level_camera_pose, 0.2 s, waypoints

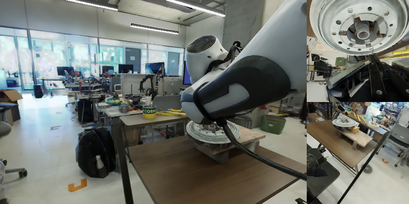R 236 161 599, 36 67 65, -86 -2 50, 3. Camera 358, 0 20 98, 100 -2 0
R559540400536567565414498550003

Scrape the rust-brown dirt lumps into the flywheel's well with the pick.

R554545403536564567413497550000
